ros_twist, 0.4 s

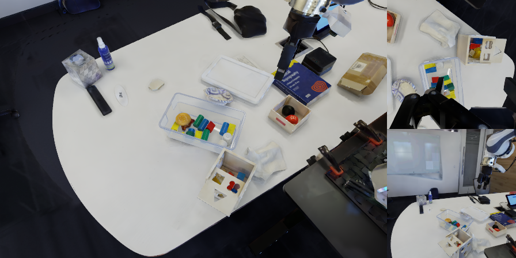R 411 212 464, -14 23 -96, -47 84 27, 88. Camera 122 690 968, 45 -28 -85, -55 -84 -1

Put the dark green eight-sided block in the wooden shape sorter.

twist: {linear: {x: 0.171, y: 0.112, z: -0.144}, angular: {x: 0.01, y: -0.32, z: 1.10}}
gripper: {position: 0.088}
